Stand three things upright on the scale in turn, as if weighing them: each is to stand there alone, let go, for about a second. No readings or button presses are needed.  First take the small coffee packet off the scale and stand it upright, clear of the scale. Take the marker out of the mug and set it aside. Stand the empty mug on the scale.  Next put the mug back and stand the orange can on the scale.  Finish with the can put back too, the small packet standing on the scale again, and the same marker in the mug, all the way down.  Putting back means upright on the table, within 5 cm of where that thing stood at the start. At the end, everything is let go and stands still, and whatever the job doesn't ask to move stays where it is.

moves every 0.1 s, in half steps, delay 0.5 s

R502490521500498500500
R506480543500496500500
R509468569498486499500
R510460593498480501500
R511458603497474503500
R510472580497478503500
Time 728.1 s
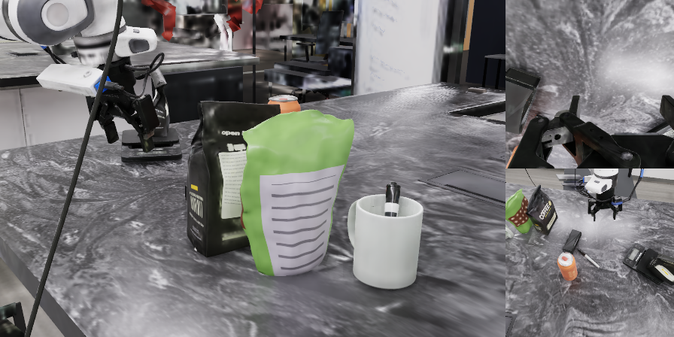C518 R444573498514597521420498559088e358476401

R508474579494476505490
R505472583494472507490
R502464592494466507492
R501468575494474507500
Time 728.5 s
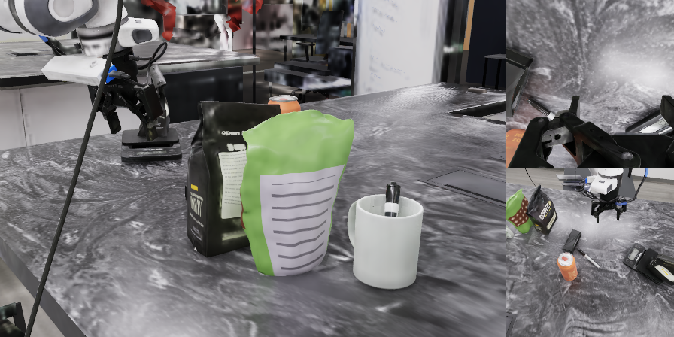C518 R446568508515596523416500554088e361474405

R502468578494472505495
R501466582494468505495
R499462587494464505494
R499458596494462507495
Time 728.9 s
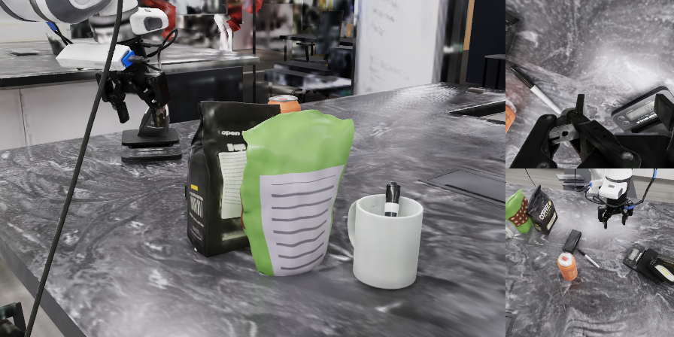C518 R447564518512597523410501543078e368472411

R499456600494460507494
R501458596494462507494
R502458599494460507495
R504458599494460505495
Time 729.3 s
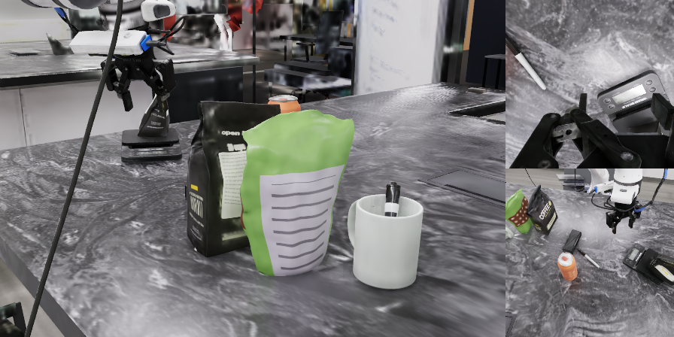C518 R447560529509597522405502530073e373470419

R504460593494464505500
R503460595494464505500
R503458597494464505500
R503464580496470505500
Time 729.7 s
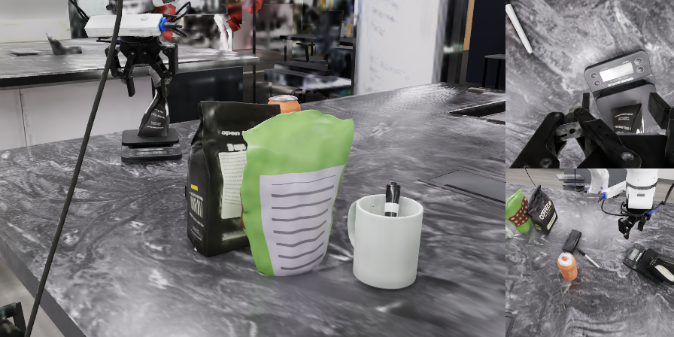C518 R446554541505598521401502512066e379470428

R505464583496472505500
R504464585494470505500
R504464591494470505500
R502464590496474505500
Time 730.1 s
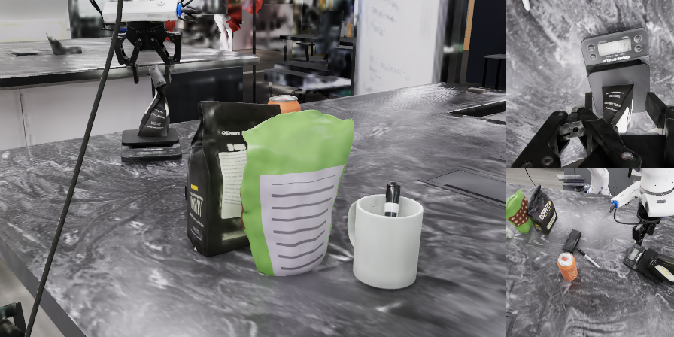C518 R446548555501598520400503493062e384471438

R504474572497480503500
R505478562497486503500
R503480553499488504500
R500478548499490504500
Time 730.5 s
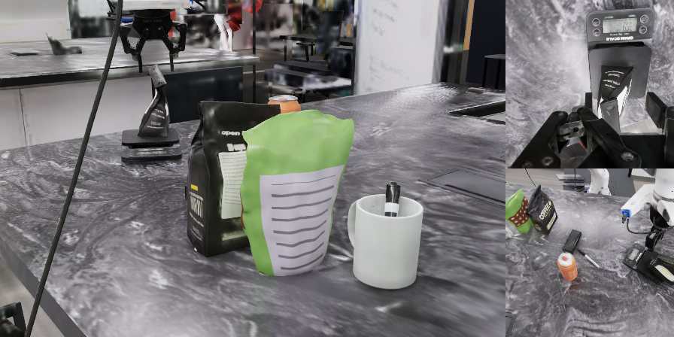C518 R447545564499598518402502482062e388473447

R499480539499492504500
R498480535499494504500
R497482530499496504500
R498484529
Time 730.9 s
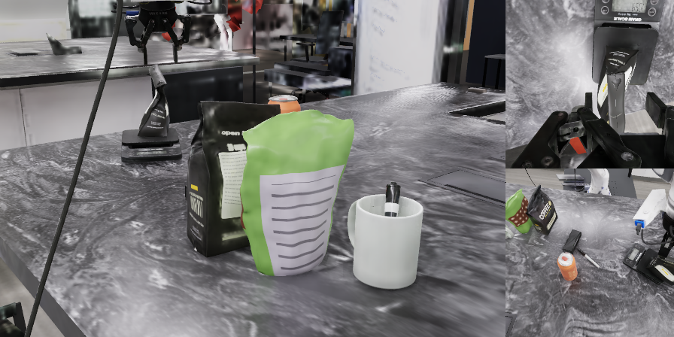C518 R448542573497598517403502475062e392476455

R496484528
R496484528
R495486525
R494488519
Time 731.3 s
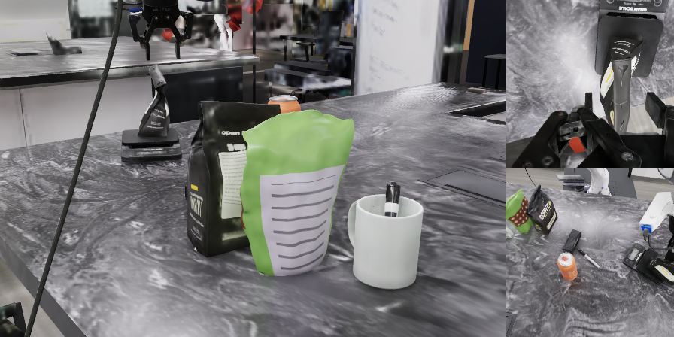C518 R448541577497598517404502473062e394478459

R494490515
R495490511
R493490508
R492490506
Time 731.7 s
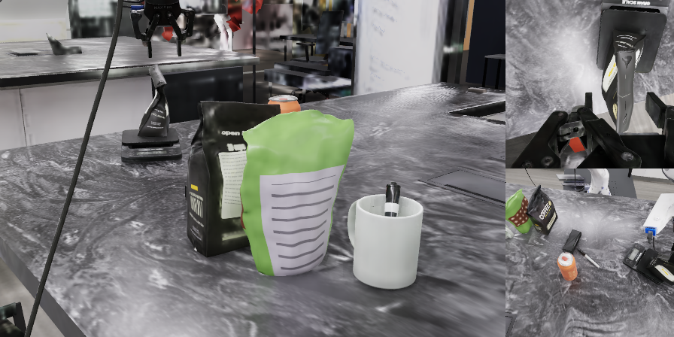C518 R449540580497598517404502472062e395480462

R492490506
R494492505
R497494503
hold
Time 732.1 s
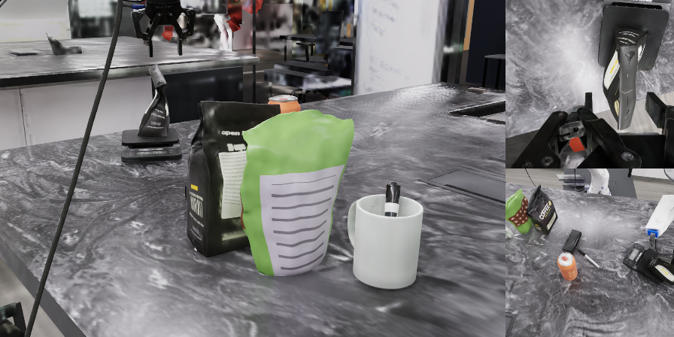C518 R449540581497599517404502472062e395481463

hold
hold
hold
hold
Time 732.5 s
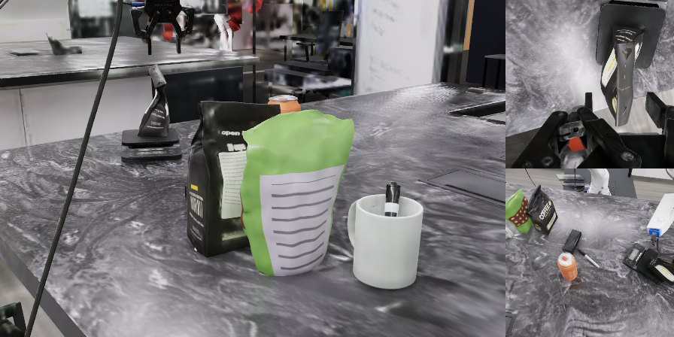C518 R448538582495598517404500472062e396481464

hold
R490518499
R479538500500498500500
R471560500
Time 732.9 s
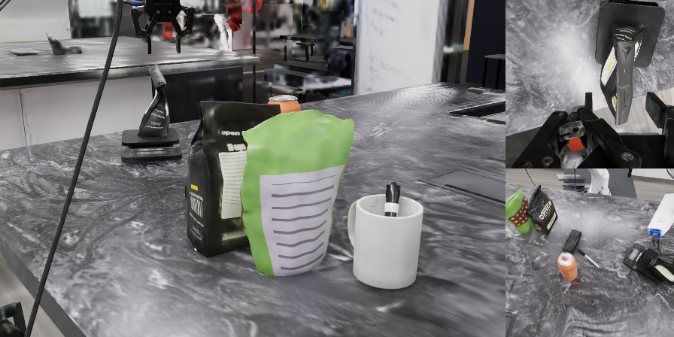C518 R448539582495599516404500472062e396481464

R468570501
R477558499
R484552497
R491542495
R495538494
R495530494
R493526496
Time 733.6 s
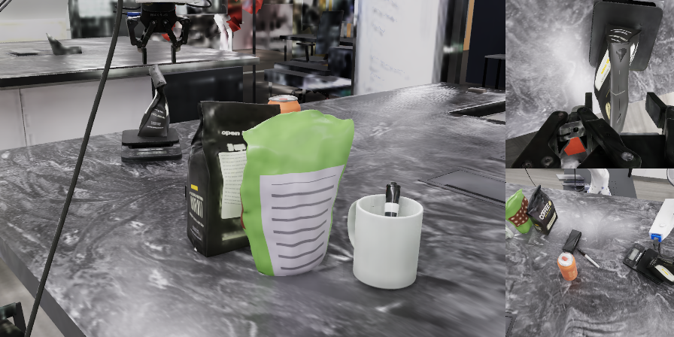C518 R444547583494599514405498470062e395481465

R493522496
R493520496
R493520496
R493522496
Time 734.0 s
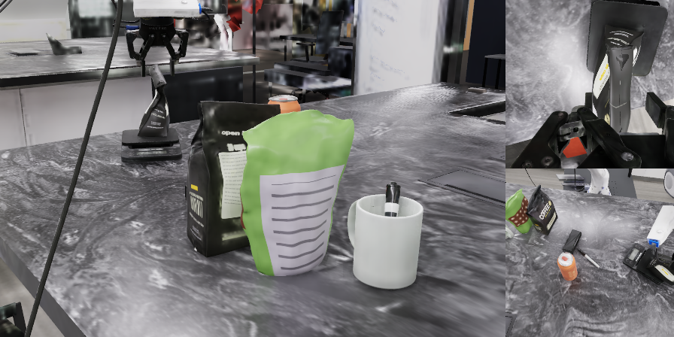C518 R444553582494599514404498471062e395481465

R492520498
R492514498
R494508498
R494504498505498497500
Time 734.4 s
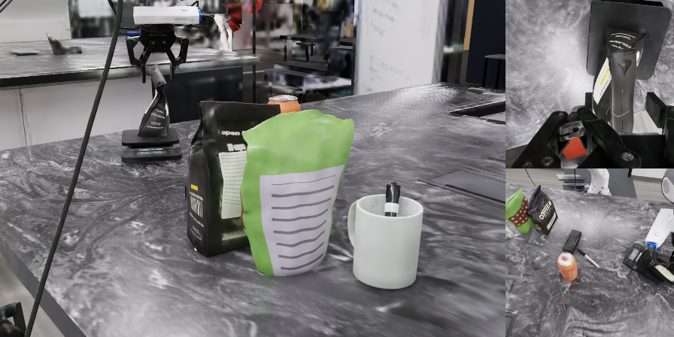C518 R444556582494599514404498471062e395481465

R494502498505498497500
R494502498505498497500
R494502498505498497500
R495502496
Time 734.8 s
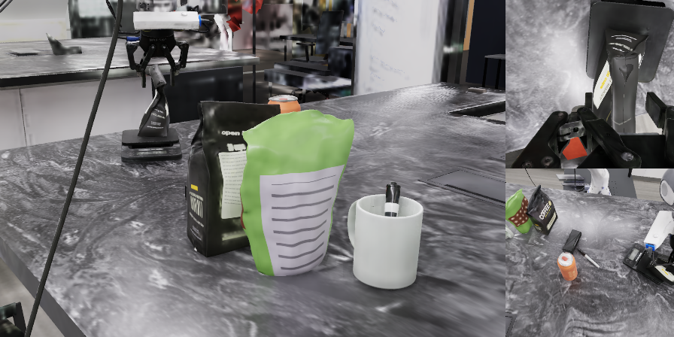C518 R444558582494599514404498471062e395481465

R496500493
R498496491
R500496492
R502496494
R502500499
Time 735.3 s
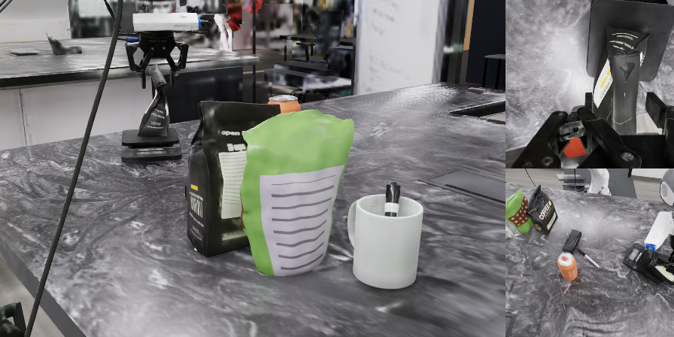C518 R443559583495599516404499471062e394481464

R504502501
R503502503
R503502503
R503502503
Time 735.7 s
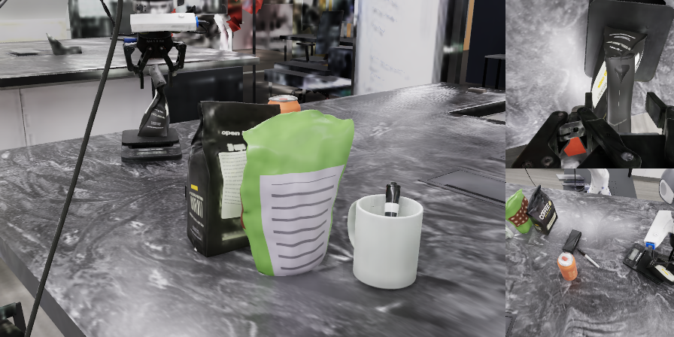C518 R442558582495599516404500471062e394480463

R503502503
R503502503
R503502505
R503502505
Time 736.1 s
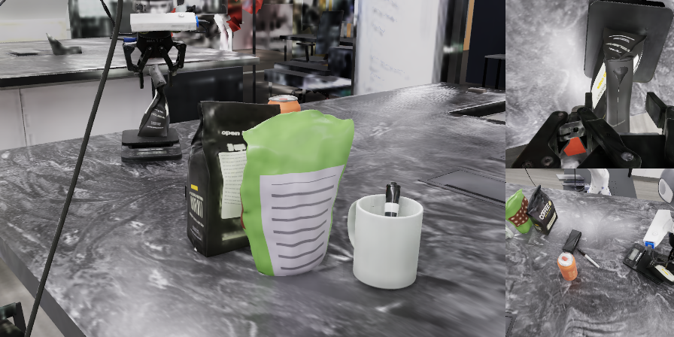C518 R443558581495599516404500470062e394480463

R503502505
R503502503
R503502503
R503500503
R503498503
R503498503
R503498503
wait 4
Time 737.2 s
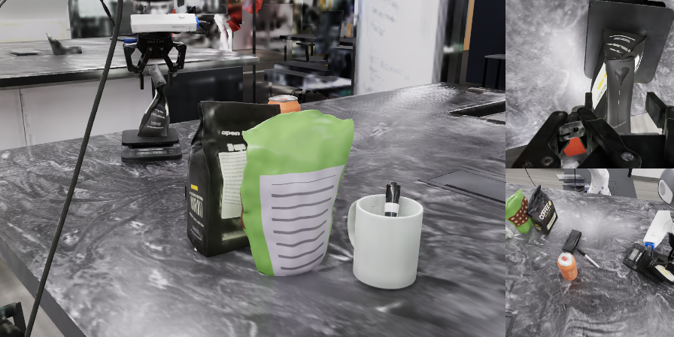C518 R443558582495598516404500470062e394480463

hold
hold
R499500498500500500460
R499500498500500500460
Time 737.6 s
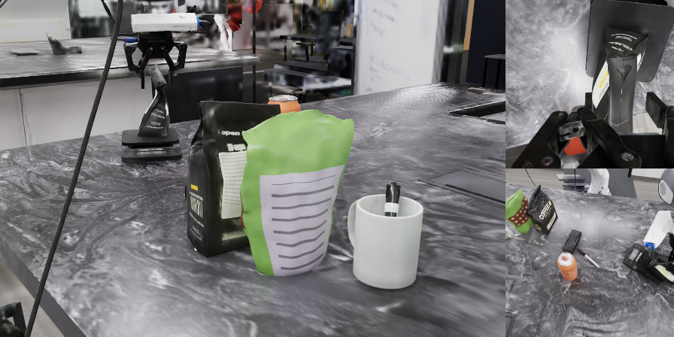C518 R443558582495599517405500470062e394480463

R499500498500500500460
R499500498500500500460
R499500498500500500460
R499500498500500500467
R499500498500500500476
R499500498500500500483
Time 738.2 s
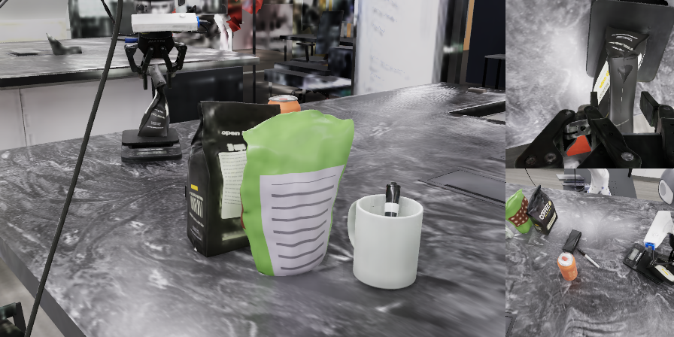C518 R443558582495599517405500470041e394480463

R499474496500500500483
R497448495500500500483
R499426456
R496412415
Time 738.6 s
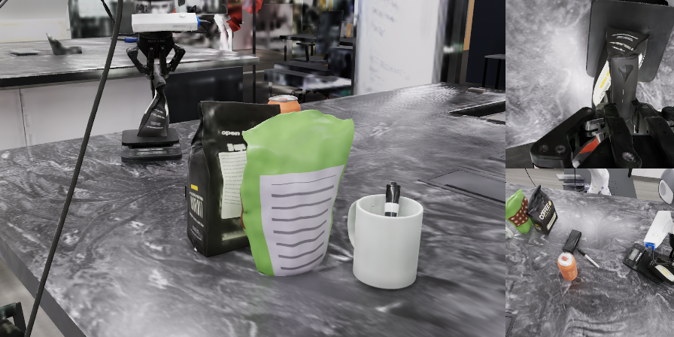C518 R443558582495598517405500470017e394480463

R496426388
R492448372
R489472367499502502490
R486490394
R487498396
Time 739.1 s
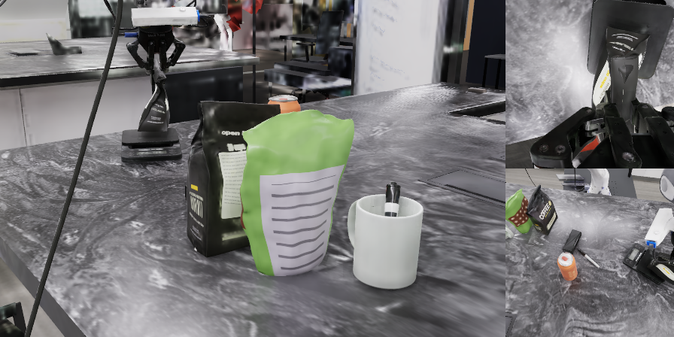C518 R444552580496598517405501470017e393479460

R488500398
R491500391
R493498410
R494500408
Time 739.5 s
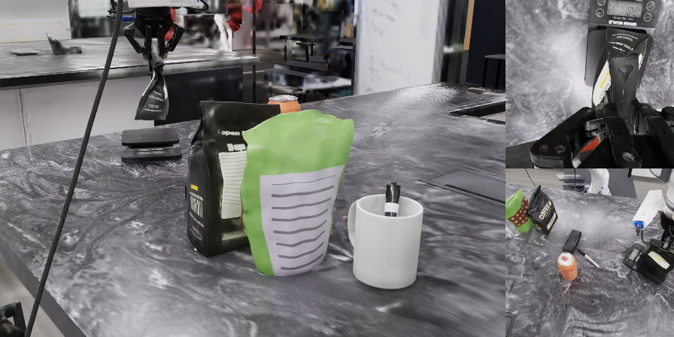C518 R445545564496599516404501471017e389474448

R492502406
R495506398
R495504419
R495506417
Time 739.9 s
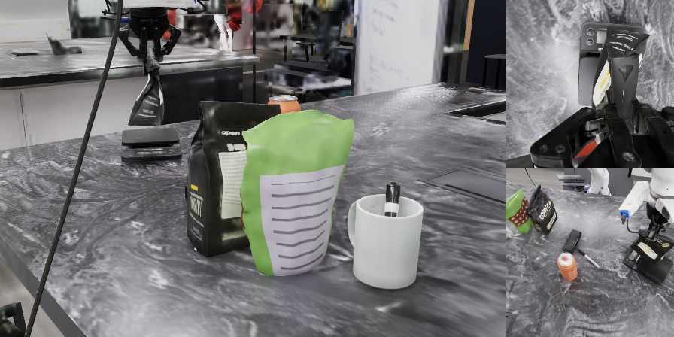C518 R445546553495599515404499472017e385471440

R495510413
R494514415
R494518408
R493522404
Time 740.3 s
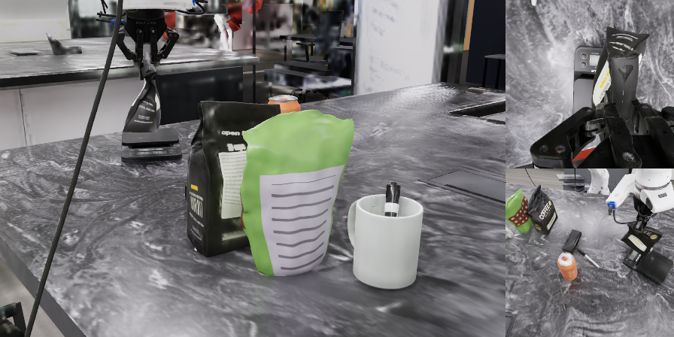C518 R445547539494599515404499472017e381470430

R491518424
R491522424505502497490
R491528426505502497490
R492522443507500498490
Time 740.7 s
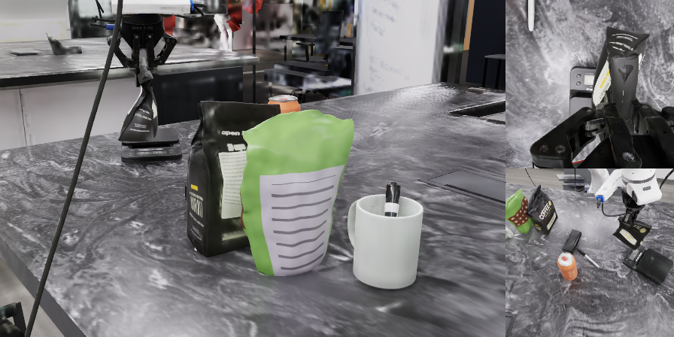C518 R445549528494599514404498472017e377470422

R493528448507500498490
R493528454507500498490
R495528461506500500490
R494530471506500500490
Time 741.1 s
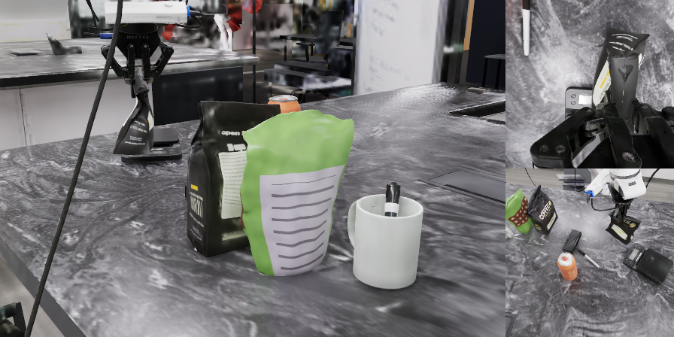C518 R444552519495599514404499472017e373471416

R497528480507500498490
R498526487507500498490
R498522491
R498516491
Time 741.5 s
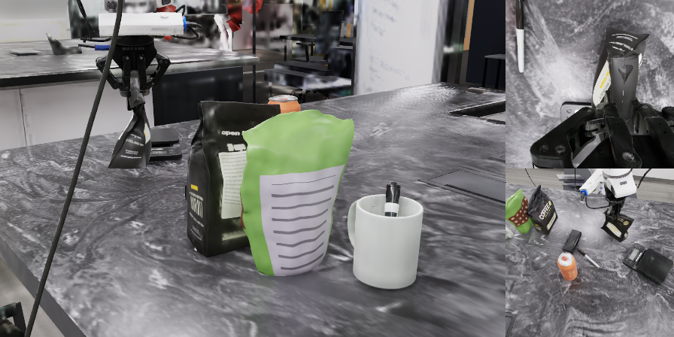C518 R444558511494599514404498472017e371471411

R500514494
R500514494
R501516496
R501512496
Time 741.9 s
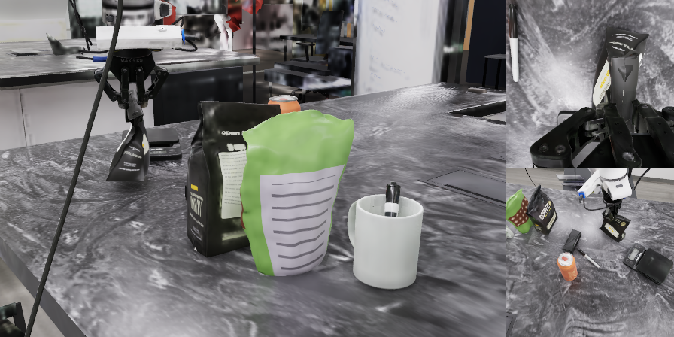C518 R443562510495599514404499472017e370472410

R501508496
hold
hold
hold
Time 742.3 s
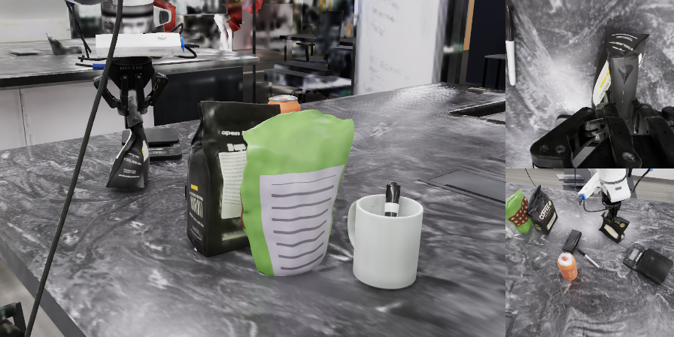C518 R443565509495599515404499472017e370472410

hold
hold
R496502499
R494500500
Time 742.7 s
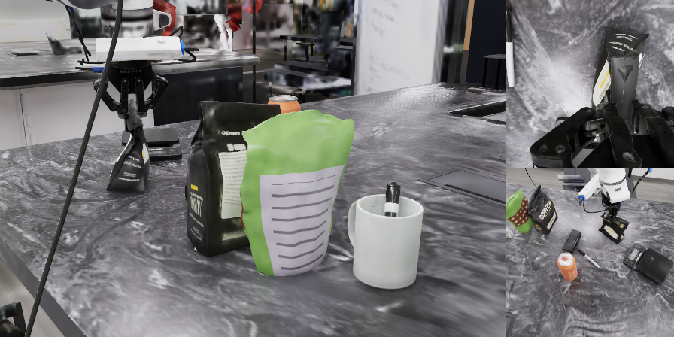C518 R443565509495599515404499472017e370472410

R493500502
R495500503
R494500505
R494500505
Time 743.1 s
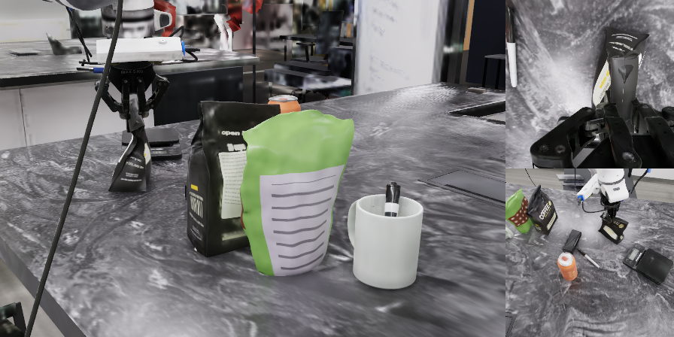C518 R444565509496599516404500472017e370472409

R497500503
R497500503
hold
hold
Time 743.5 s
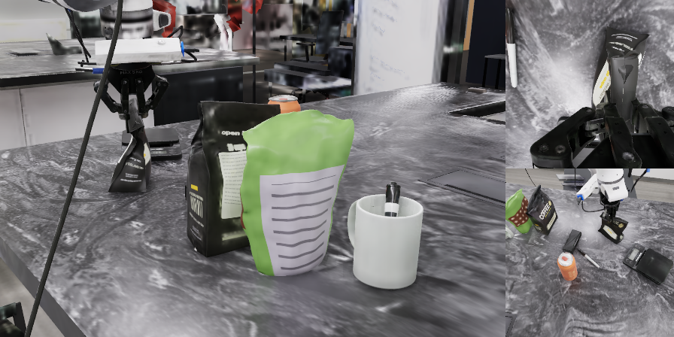C518 R444565509496598517404501472017e370472409

R499500502499500502533
R499500502499500502533
R500500500499500502533
R500500500499500502524
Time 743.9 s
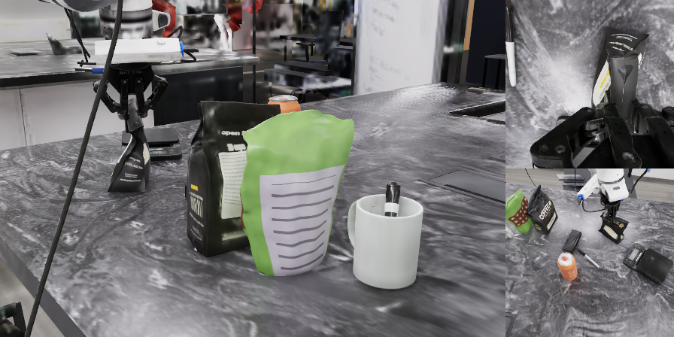C518 R443565509496598517404501472017e370472409

R502476501498500501516
R502452501498500499507
R512412493498504499500
R522378488500508500500
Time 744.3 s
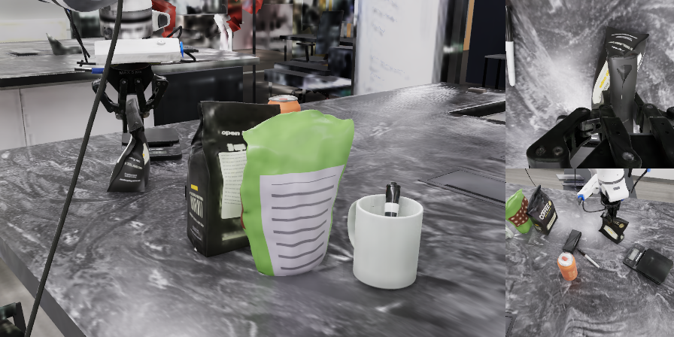C518 R443565509495598517404500472038e370472409

R546394470499512502500
R569424456499516502500
R585460444498518501500
R570484454496514501500
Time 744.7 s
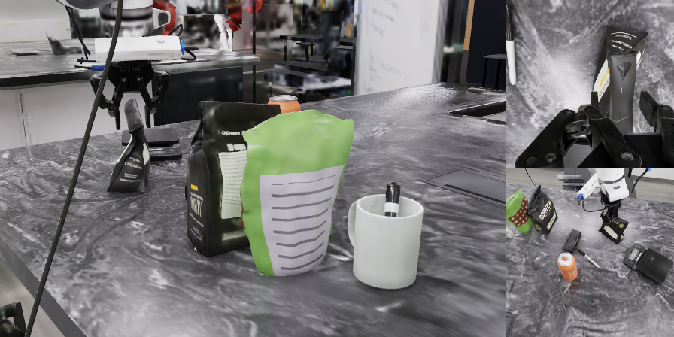C518 R443562509495598517404500472050e370472408

R572494455494510500500
R578496454492508500500
R591496448492508498500
R578496454490506497500
